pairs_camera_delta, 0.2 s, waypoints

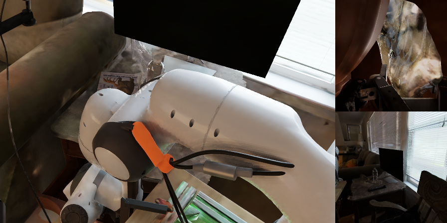R -221 286 1135, 2 7 100, 2 100 -7, 52. Camera 875, 10 -67 -73

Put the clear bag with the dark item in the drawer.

position x=-1 y=+6 z=+9 rotation rx=+0.6 ry=+0.0 rz=+0.0 grip=+16
